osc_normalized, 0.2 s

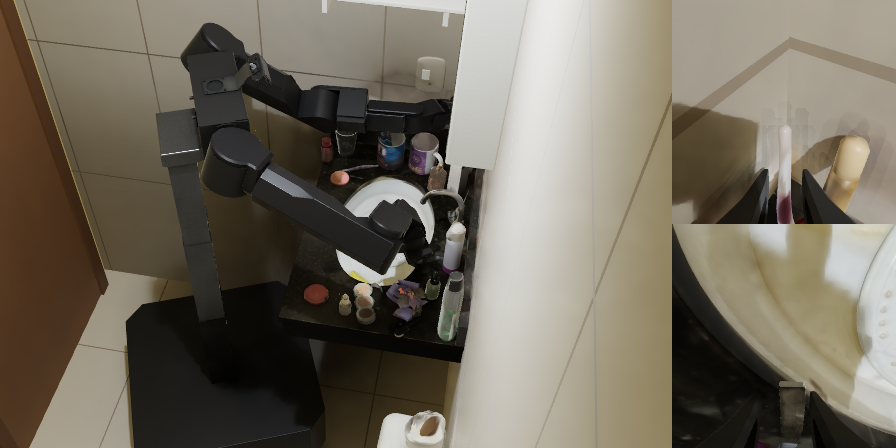R 567 -220 13, 20 1 -98, -8 100 0, 30. L 844 138 159, 90 16 -40, 17 -98 0, 21. Base. Camera 49 -1542 1755, 14 65 -75, 98 -22 0

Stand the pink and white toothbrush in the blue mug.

[0.000, 0.000, 0.000, 0.000, 0.000, 0.000, 0.41, 0.007, 0.010, 0.000, 0.003, 0.003, 0.003, 0.58, 0.000, 0.000, 0.000]
